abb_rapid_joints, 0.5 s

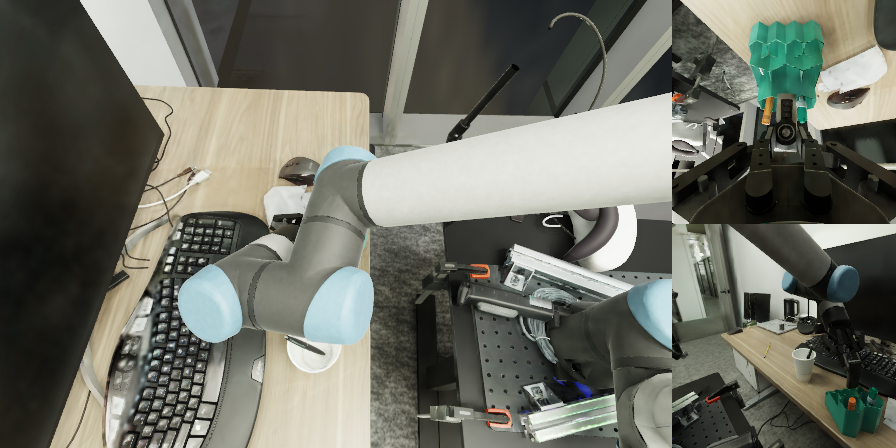R joints -189 -69 104 -105 -137 296, 499 -129 166, -35 -69 -64, 89 -45 0, 27. Camera 458 156 727, 4 -46 -89, -100 -9 0
MoveAbsJ [-189.3,-68.6,103.8,-105.5,-137.1,295.8], vmax, fine, tool0;
g_MoveTo 26.8;

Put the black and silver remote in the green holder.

MoveAbsJ [-189.2,-66.2,105.2,-109.3,-137.1,296.0], vmax, fine, tool0;
g_MoveTo 0.0;
